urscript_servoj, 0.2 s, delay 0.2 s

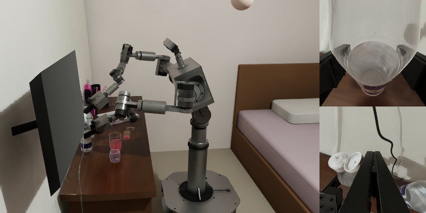R joints 35 84 -9 -63 50 62 81, 763 46 224, 78 26 -57, 32 -95 0, 0. L joints -28 80 37 -87 -36 86 -136, 759 105 114, 90 15 -42, 16 -99 0, 66. Base. Camera 497 1689 848, -11 -93 -34, -99 12 0
servoj([0.6164, 1.4665, -0.1526, -1.1002, 0.8641, 1.0806, 1.4165]) # right
rq_move(255) # right
servoj([-0.4958, 1.4033, 0.6464, -1.5172, -0.6308, 1.4942, -2.3757]) # left
rq_move(23) # left
set_base([0.000, 0.000, 0.0000])

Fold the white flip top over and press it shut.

servoj([0.6361, 1.5053, -0.1207, -1.0278, 0.9073, 1.1022, 1.3461]) # right
servoj([-0.4958, 1.4033, 0.6464, -1.5172, -0.6327, 1.4965, -2.3838]) # left
rq_move(51) # left
set_base([0.000, 0.000, 0.0001])
